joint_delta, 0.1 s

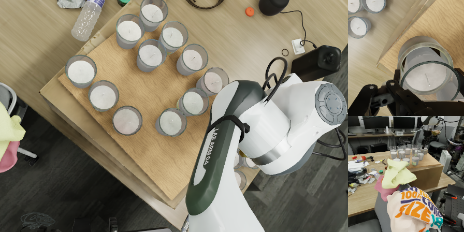R joints -8 21 -30 -99 14 119 -40, 553 -359 335, 8 0 -100, 5 100 0, 67. Camera 447 12 1114, 12 -25 -96, -1 -97 26

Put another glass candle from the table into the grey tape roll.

R501491503480504524482459
